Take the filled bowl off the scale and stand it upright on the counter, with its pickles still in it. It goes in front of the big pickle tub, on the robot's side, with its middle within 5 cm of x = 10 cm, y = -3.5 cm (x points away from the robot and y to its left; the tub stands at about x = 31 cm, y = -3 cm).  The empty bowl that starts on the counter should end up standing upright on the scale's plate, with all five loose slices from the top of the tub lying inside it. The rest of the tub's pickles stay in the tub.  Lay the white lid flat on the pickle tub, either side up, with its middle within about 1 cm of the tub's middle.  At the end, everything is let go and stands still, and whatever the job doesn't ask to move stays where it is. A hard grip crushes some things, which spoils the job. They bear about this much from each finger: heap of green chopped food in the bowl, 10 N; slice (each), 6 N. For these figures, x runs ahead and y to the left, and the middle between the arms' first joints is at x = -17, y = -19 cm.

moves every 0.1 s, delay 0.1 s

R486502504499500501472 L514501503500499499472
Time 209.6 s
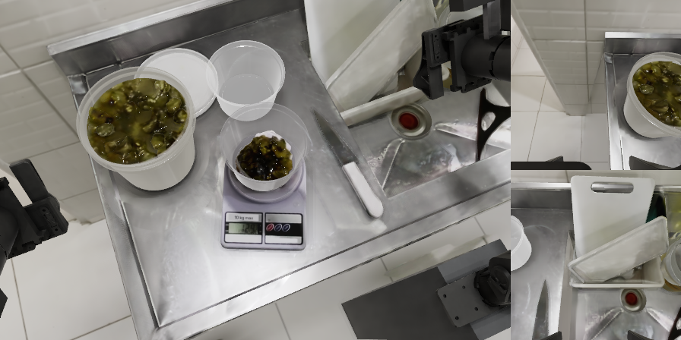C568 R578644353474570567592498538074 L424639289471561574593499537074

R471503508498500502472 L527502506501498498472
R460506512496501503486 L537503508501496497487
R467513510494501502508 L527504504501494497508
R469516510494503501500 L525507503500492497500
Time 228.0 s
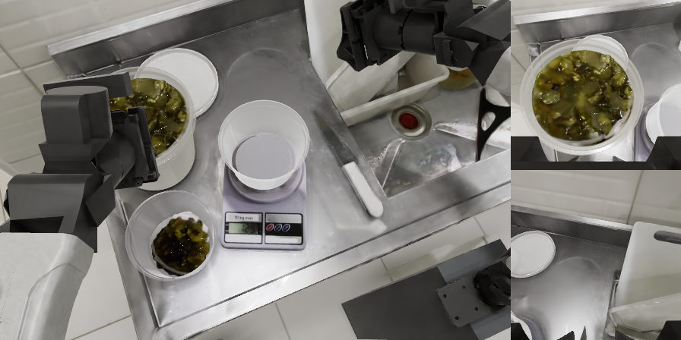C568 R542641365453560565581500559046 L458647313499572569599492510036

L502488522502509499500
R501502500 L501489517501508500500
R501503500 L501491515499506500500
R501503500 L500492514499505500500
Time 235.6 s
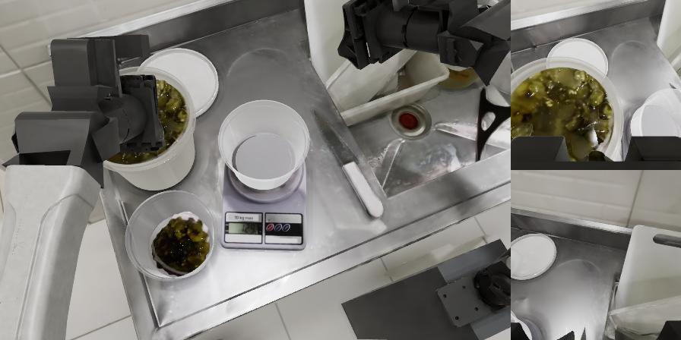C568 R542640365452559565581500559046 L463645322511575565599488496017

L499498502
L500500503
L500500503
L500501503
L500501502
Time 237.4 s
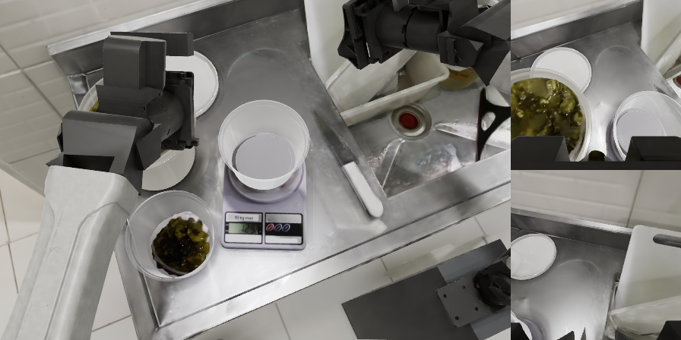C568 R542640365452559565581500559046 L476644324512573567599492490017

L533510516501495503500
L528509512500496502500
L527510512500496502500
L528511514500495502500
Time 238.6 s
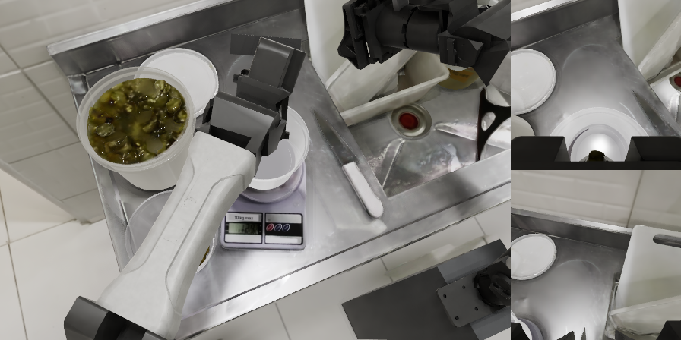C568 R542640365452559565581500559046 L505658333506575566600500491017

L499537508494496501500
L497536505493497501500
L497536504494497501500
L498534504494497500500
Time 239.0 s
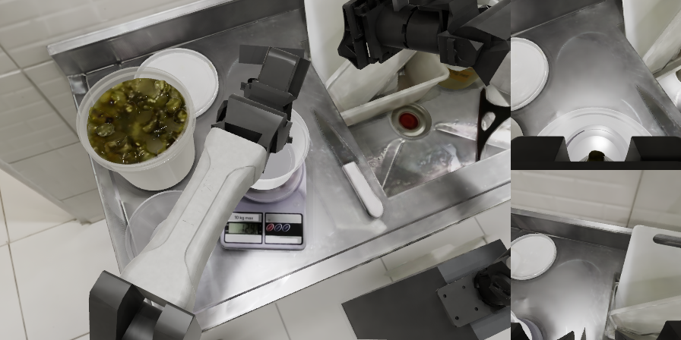C568 R542640365452559565581500559046 L506667334504577563600501492017

L497531503494497500500
L496531501494498500500
L496529501494498500500
L496527501494498500500
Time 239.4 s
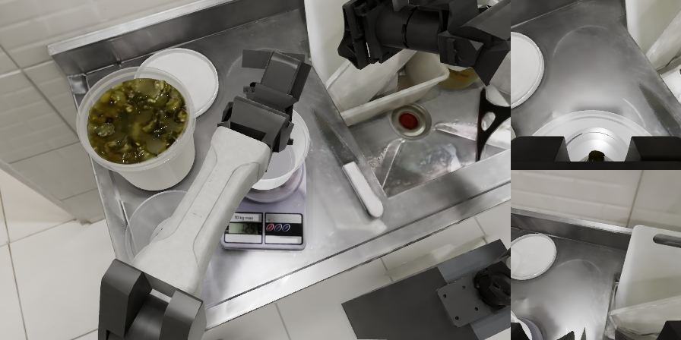C568 R542640365452559565581500559046 L507671336504578562600502492017

L495529500494498500500
L495529500494498499500
L495527500494498499500
L495527499493498500500
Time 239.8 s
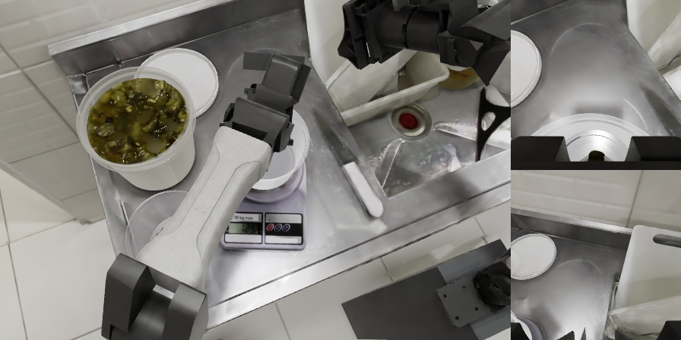C568 R542640365452559565581500559046 L507674336504579562600501492017

L495526498494498500500
L496523498494498500500
L496518498495498499524
L496517499496498499524
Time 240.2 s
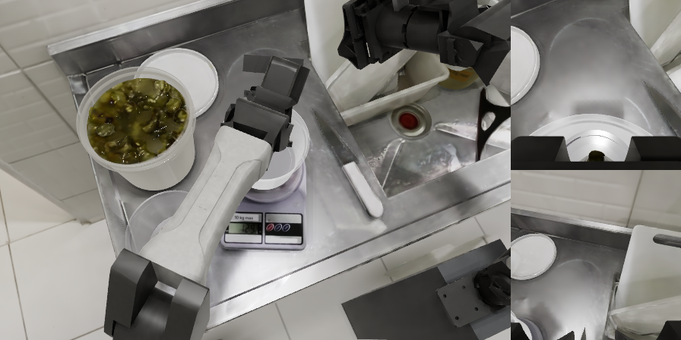C568 R542640365452559565581500559046 L507676336503580560600502492023

L496517498496498499510
L495517498495498499500
L495517498495498500500
L497515497496498500500
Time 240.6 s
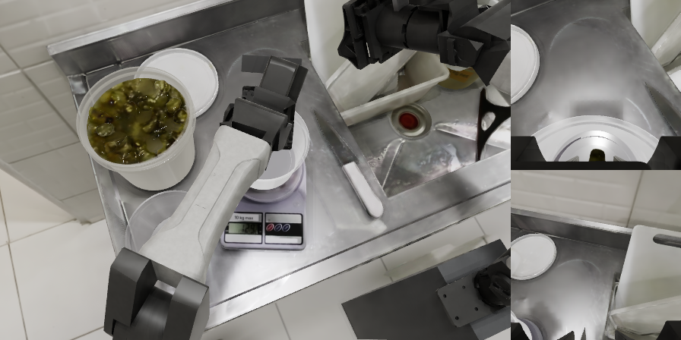C568 R542640365452559565581500559046 L506677337504580560600501493039

L499508497
L500501497
L500498498
L500498499
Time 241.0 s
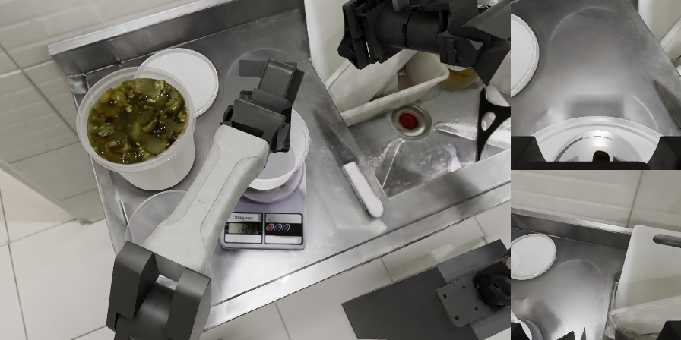C568 R542640365452559565581500559046 L506681336502582557600501495039

L500498499
L501498500
L501498500
L501498500
L501498500
L501498500
L501498500
L500498500
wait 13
L501498500
L501475497504501500500
L500453494507501499500
L498431492511500499500
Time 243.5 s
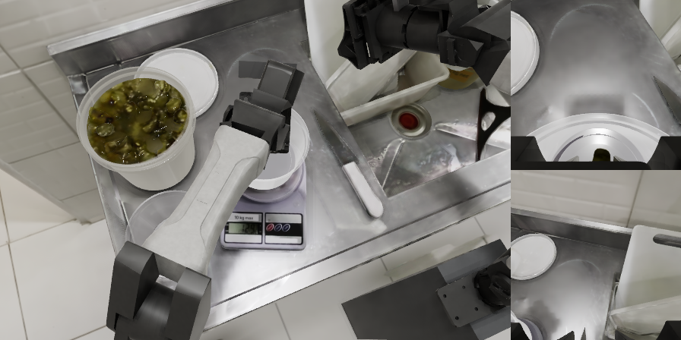C568 R542640365452559565581500559046 L505680335502583556600501495039

L499415493515500499500
L487419494516494500500
L474430497516488502500
L462449500514483503500
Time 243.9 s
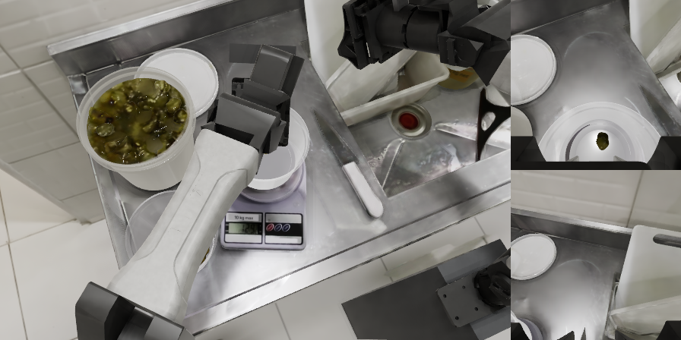C568 R542640365452559565581500559046 L503660332502576565600500496039

L454465499511479504500
L457481500507481504500
L454486502507480504500
L453484501508479504500
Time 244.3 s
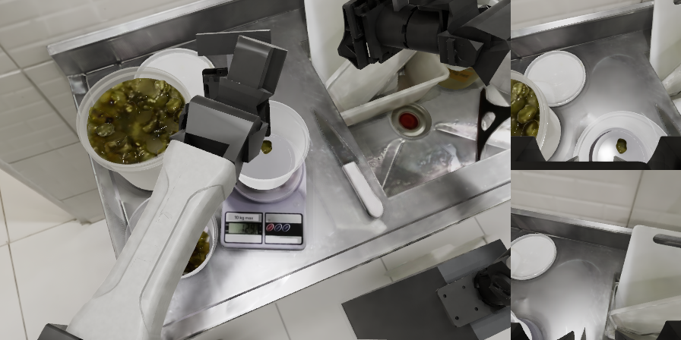C568 R542640365452559565581500559046 L493650330490570571599503511039

L459482501508481503500
L456479502509480502500
L453480501510479502500
L458484500508481502500
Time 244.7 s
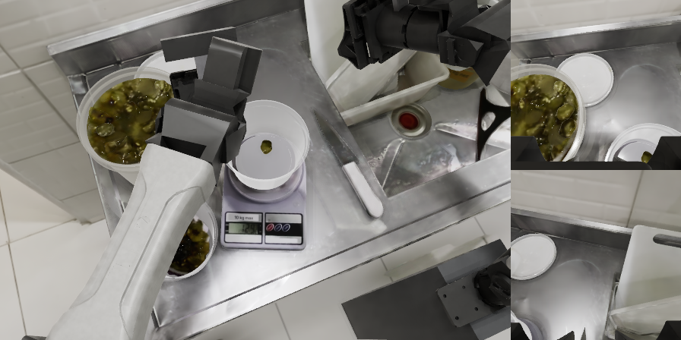C568 R542640365452559565581500559046 L481648330476567571596505529039

L456487499508480503500
L454488499508479503500
L459490499507482502500
L456488499507480502500
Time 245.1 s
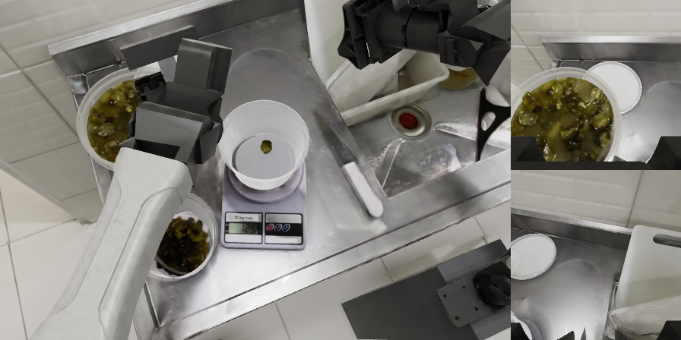C568 R542640365452559565581500559046 L469648329462563567589506545039

L454487498508479502500
L460487498507481502500
L460489496507482503500
L463489496506483503500
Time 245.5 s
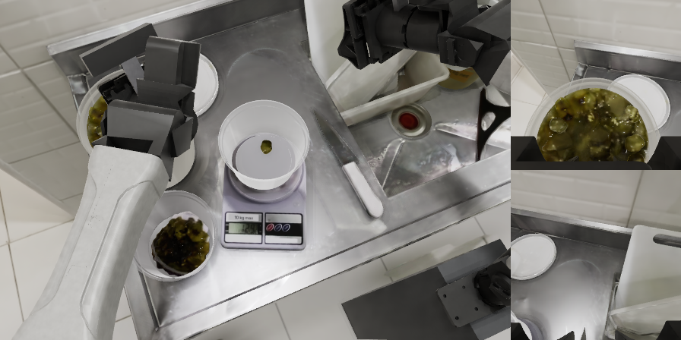C568 R542640365452559565581500559046 L457647329449560562579504561039

L465491496506484503500
L469490497506486502500
L475495497503488501500
L481500497501489499500
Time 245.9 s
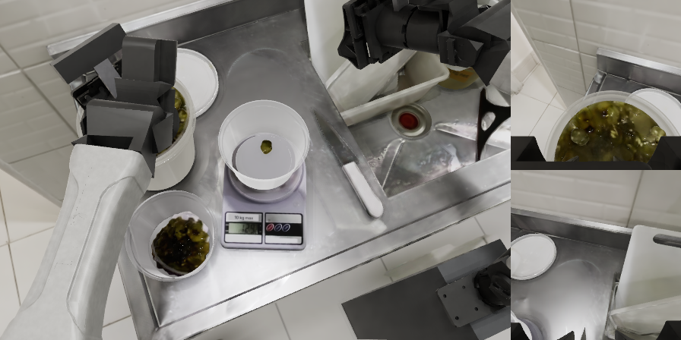C568 R542640365452559565581500559046 L449646328441557557571503571039

L485501499501491498500
L488500504502492498500
L489501506502493498500
L490503508501493498500
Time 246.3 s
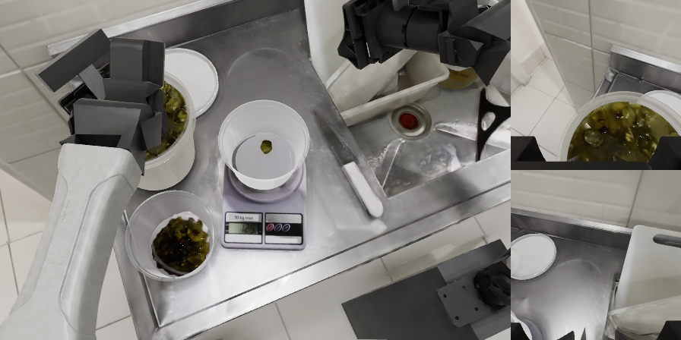C568 R542640365452559565581500559046 L445647325438559551565503576039

L490507508500493498500
L492507509500494499500
L494505509501496499500
L496501509501497500500
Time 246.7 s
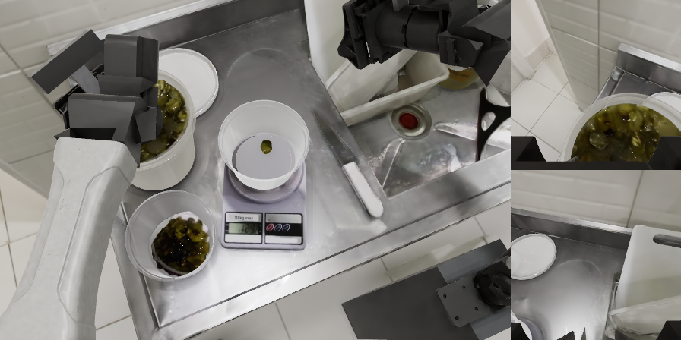C568 R542640365452559565581500559046 L444649325437561547562503579039

L496500508
L496500508
L496501508
L496501506
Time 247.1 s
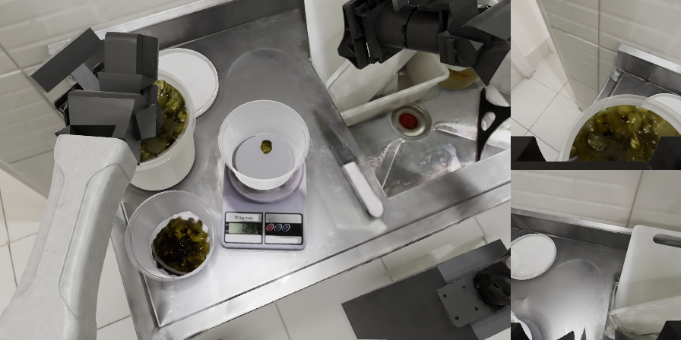C568 R542640365452559565581500559046 L444649326437561547561502579039

L497500503
L498499501
L499498500
L499499500
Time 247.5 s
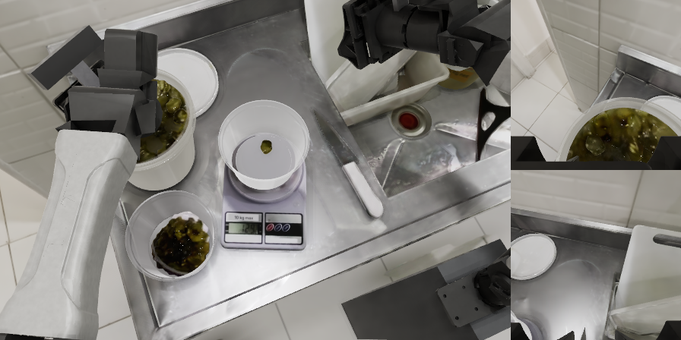C568 R542640365452559565581500559046 L443649327436561547560502580039

hold
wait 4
L494507503500500499500
L490512506499500498500
L490513506498501498500
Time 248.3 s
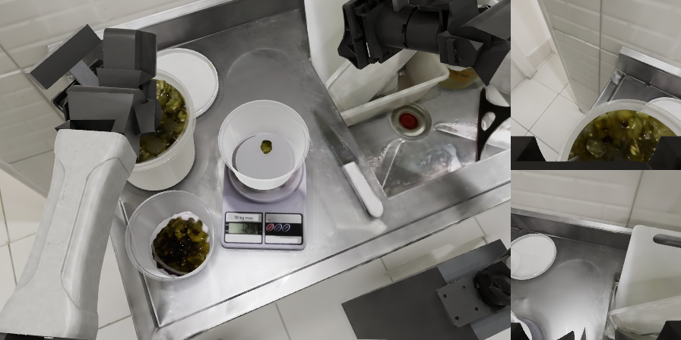C568 R542640365452559565581500559046 L442649327435560546559501581039

L494517505497502497500
L499516506498503497500
L501515505499504497500
L501514502498504498500
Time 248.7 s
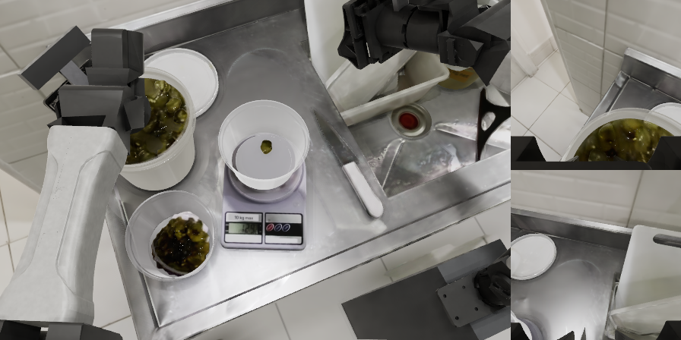C568 R542640365452559565581500559046 L438652329435561545557501582039

L501518498496503498500
L502520496496503498500
L503521497496503498500
L503522496496503498500
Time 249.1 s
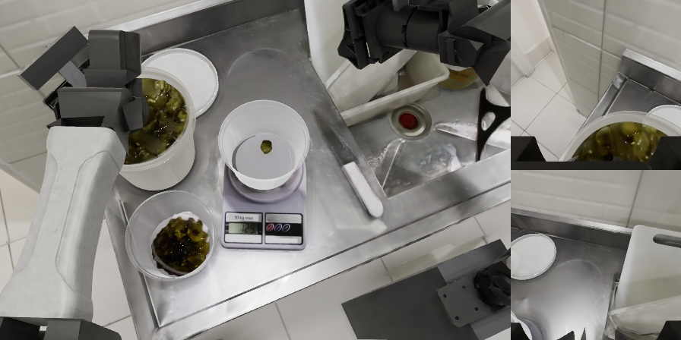C568 R542640365452559565581500559046 L438654330436561546558500582039

L503518497497503499500
L503516496496503499500
L503512496496503499500
L503510496497503499500
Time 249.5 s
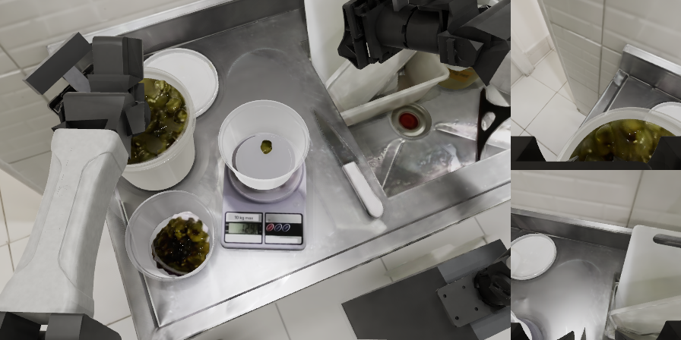C568 R542640365452559565581500559046 L438656330436562546558500581039

L503510496497503499500
L503511496497503499500
L502507497497502499500
L502502498
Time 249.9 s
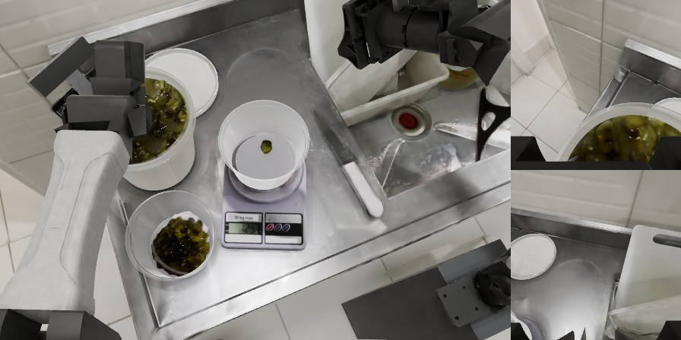C568 R542640365452559565581500559046 L438658330437563545559501581039

L502501499
L502501499
L501501499
L501501499
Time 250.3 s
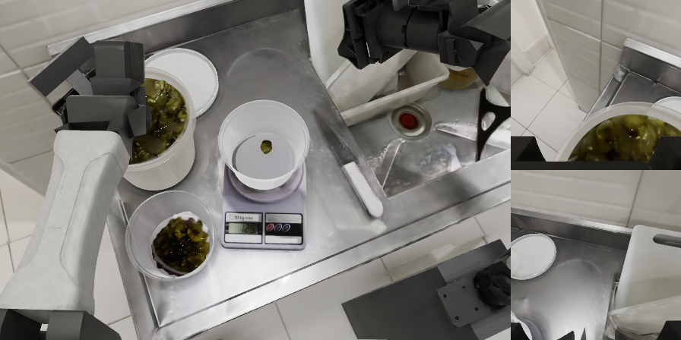C568 R542640365452559565581500559046 L438659330437563545560502580039

hold
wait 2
L501501499500500499482
L501501499500500499482
L501502499500500500493
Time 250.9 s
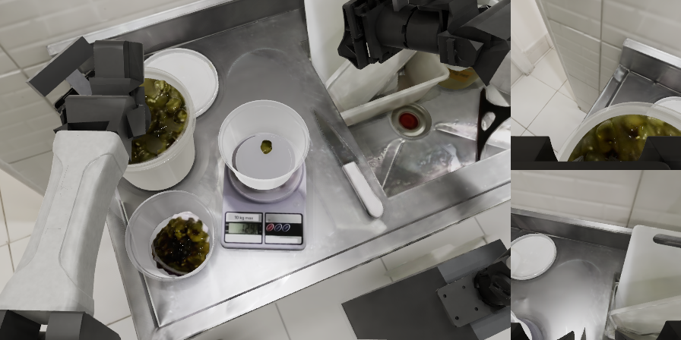C568 R542640365452559565581500559046 L438658330437563546560501580024

hold
hold
hold
hold
L501488500502500503500
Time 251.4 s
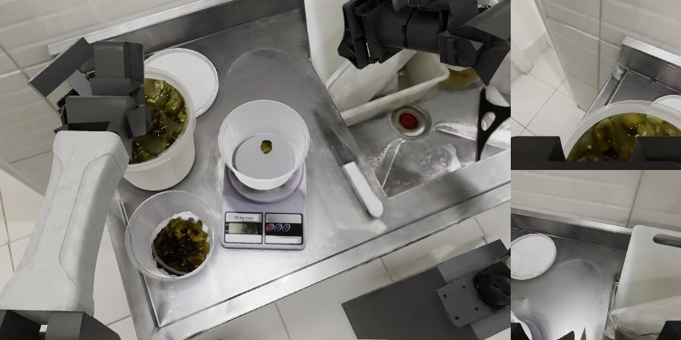C568 R542640365452559565581500559046 L439659330438564546560501580020

L502475501504500506500
L503464500505499507500
L506453500507499509500
L513447497508500507500
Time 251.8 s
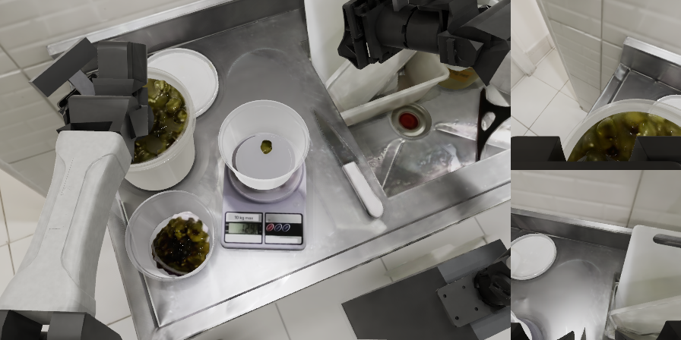C568 R542640365452559565581500559046 L439658328436563544560504580020

L519443496510500506500
L514448499512499504500
L506452504514498503500
L499459505513497502500
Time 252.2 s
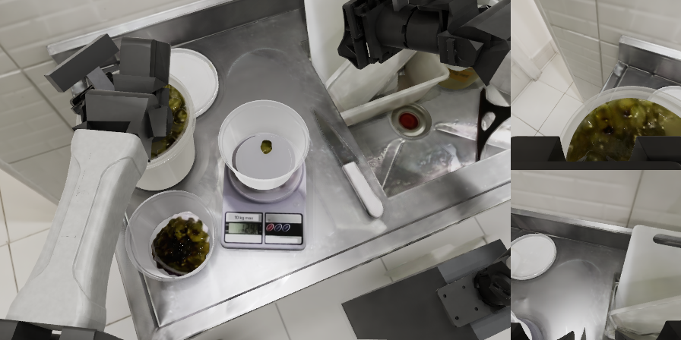C568 R542640365452559565581500559046 L444653325435561545562509578020

L497463505512497502500
L498464506511497501500
L498464506511497501500
L499469504510498501500
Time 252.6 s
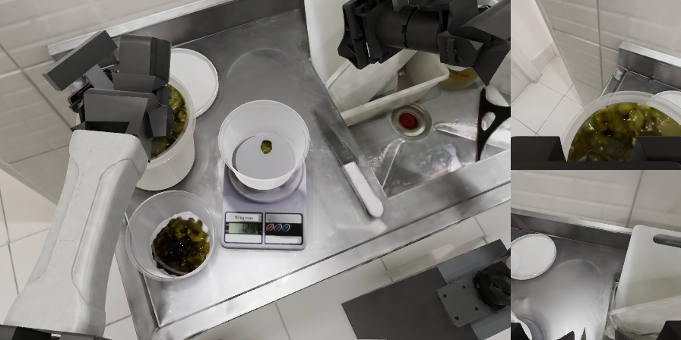C568 R542640365452559565581500559046 L444650326433559546561507579020

L500480501506499501500
L501492502
L502500503
L502504502
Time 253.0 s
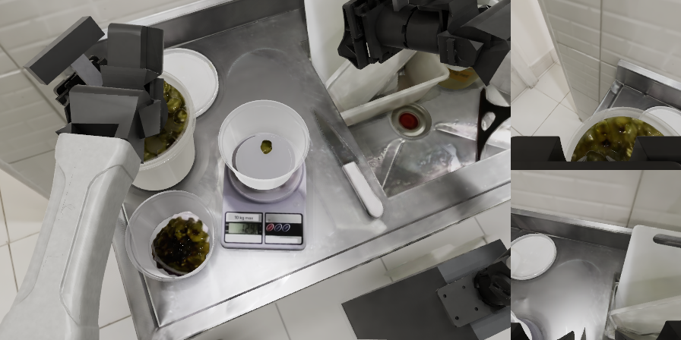C568 R542640365452559565581500559046 L443643327432555549559502581020

L502505502
L501505502
L501505502
L500505502
L501504502
L501504501
L501504501
L500505501
L501505501
L501505501
L500504501
L500504501
L500502500
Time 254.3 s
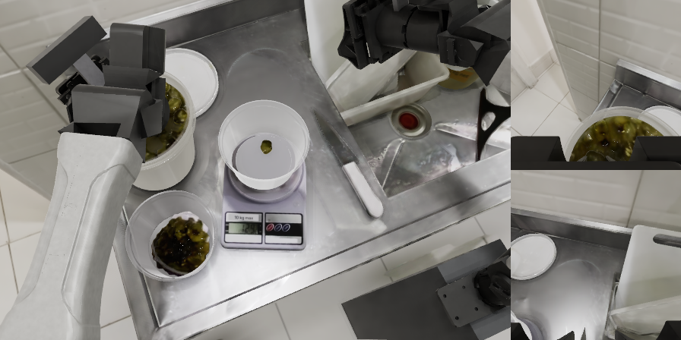C568 R542640365452559565581500559046 L444643327432555549559502580020

hold
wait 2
L516501501499507500500
L531501501497515500500
L531502499496515500500
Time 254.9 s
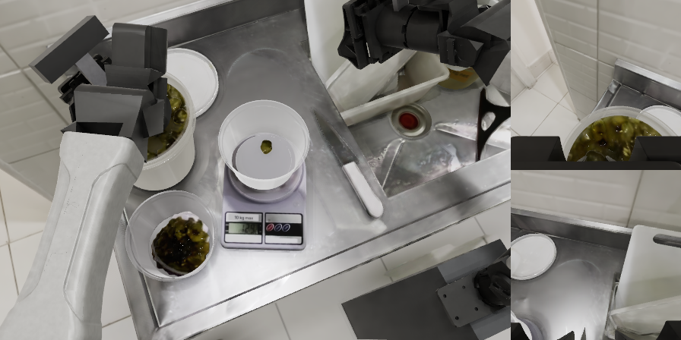C568 R542640365452559565581500559046 L446643328433554551561501579020

L535504494493518501500
L535502493493520501500
L528500493495517501500
L532498492495519501500
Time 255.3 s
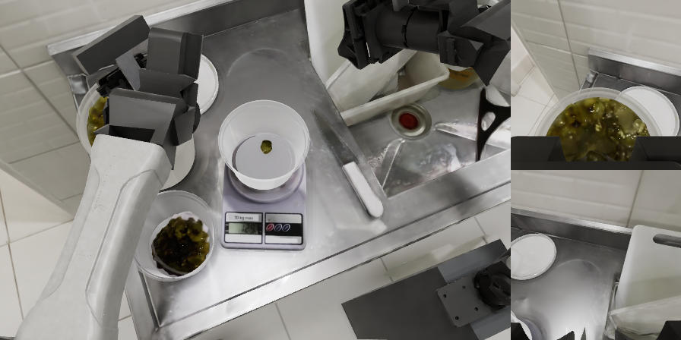C568 R542640365452559565581500559046 L458645330444557560575504566020

L535495491495520501500
L528492491496517501500
L532492492497519501500
L534492493497520501500
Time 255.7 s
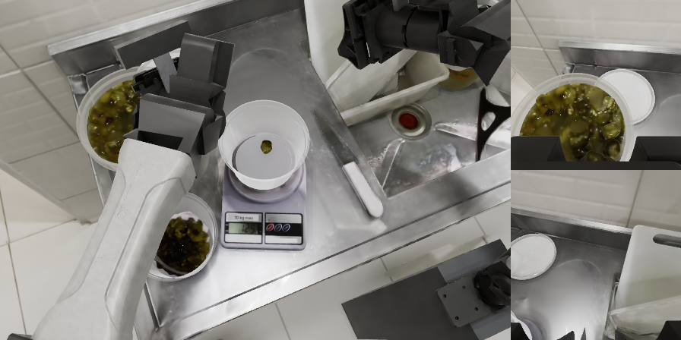C568 R542640365452559565581500559046 L468647331455560566586508551020

L528492493497517501500
L532495492496519501500
L535496495495520500500
L529496496496517500500
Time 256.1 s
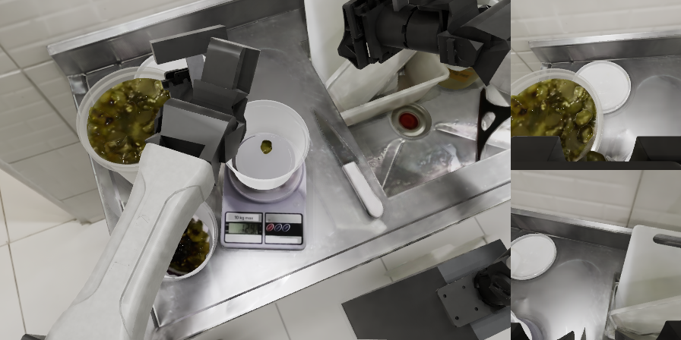C568 R542640365452559565581500559046 L479647330467563570593510535020

L533500498495519500500
L536509498493520500500
L530511498493517501500
L532519498491518501500
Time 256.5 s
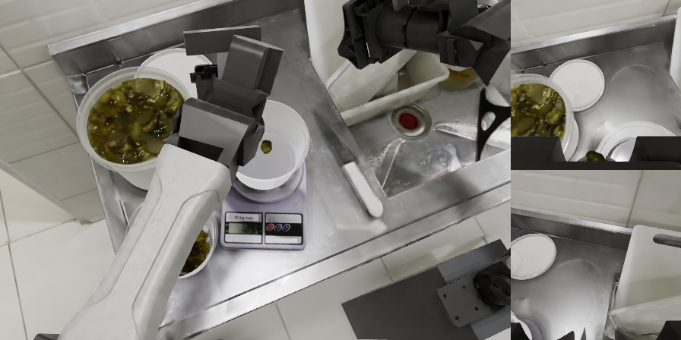C568 R542640365452559565581500559046 L489647331481565573598509517020

L532523499490518501500
L529522500491516501500
L520531500490512501500
L511537502489507501500
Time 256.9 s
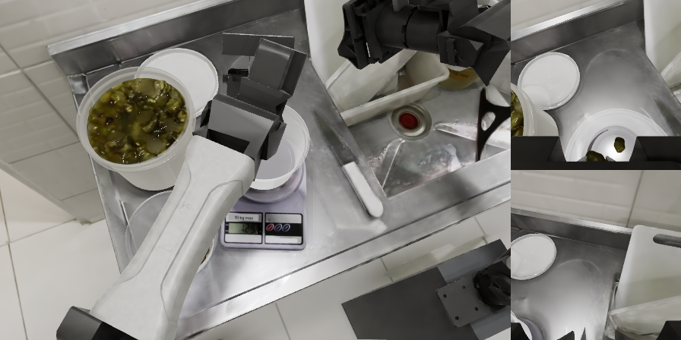C568 R542640365452559565581500559046 L499654332492572569599510501020

L505541503489504501500
L501533502491503501500
L499528502492502501500
L498522503494501500500
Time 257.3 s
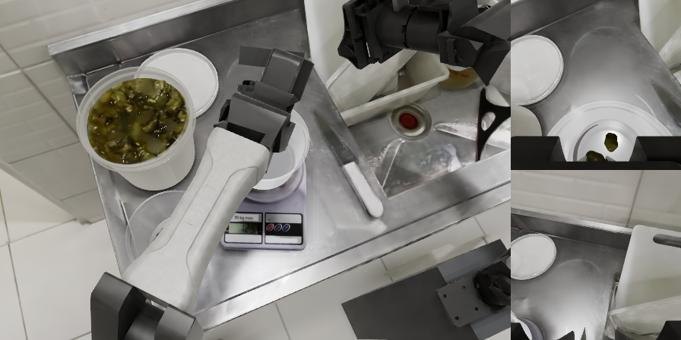C568 R542640365452559565581500559046 L502666332495579562599511495020

L497520503495500500500
L495518502495500500500
L494515503495499500500
L494512504496499500500
